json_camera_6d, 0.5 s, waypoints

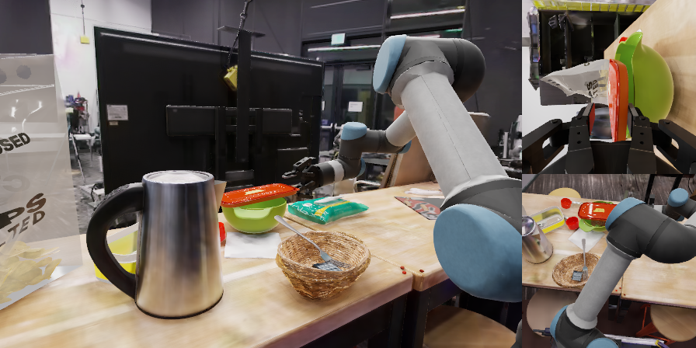R 85 28 975, -85 19 -49, 8 97 25, 36. Camera 324, 3 -98 -18
{"arm": {"position": [0.085, 0.028, 0.975], "rotation": [-0.521, -0.172, 0.836, 0.078, 0.966, 0.247], "gripper": 0.036}}

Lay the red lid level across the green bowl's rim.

{"arm": {"position": [0.084, 0.035, 0.975], "rotation": [-0.524, -0.169, 0.835, 0.076, 0.967, 0.243], "gripper": 0.078}}
